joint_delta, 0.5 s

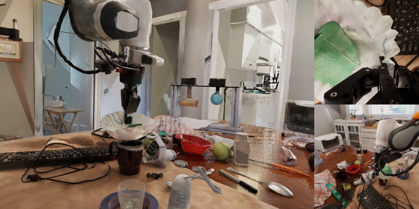R joints 3 13 10 -128 8 144 25, 545 142 142, 3 14 -99, 33 93 14, 7. Camera 173 -394 249, 67 73 -9, 74 -67 4

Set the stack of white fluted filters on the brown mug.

R507507494490476519524493
